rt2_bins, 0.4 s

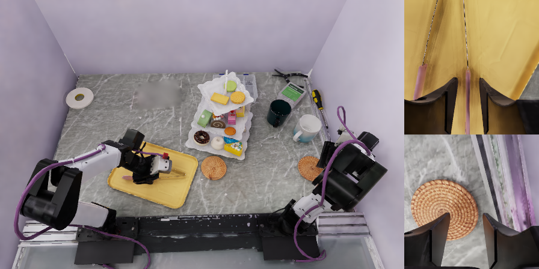R 217 -497 34, 48 -8 -87, -30 -95 -7, 50. L 183 171 26, -1 -54 -84, -100 1 1, 32. Camera -192 7 941, 52 -3 -85, -3 -100 2

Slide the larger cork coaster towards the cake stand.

0 128 131 114 128 127 128 114 127 128 128 128 128 128 164
